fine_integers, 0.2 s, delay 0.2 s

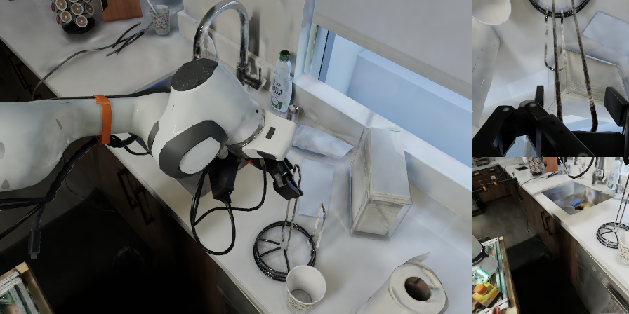R 652 -219 313, 45 -27 -85, 50 86 -1, 66. Camera 259 -501 932, 42 50 -76, 76 -65 0
65184,-21944,31340,6750,25081,-2028,6583

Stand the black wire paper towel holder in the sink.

65745,-22135,31444,6490,24958,-1989,6575
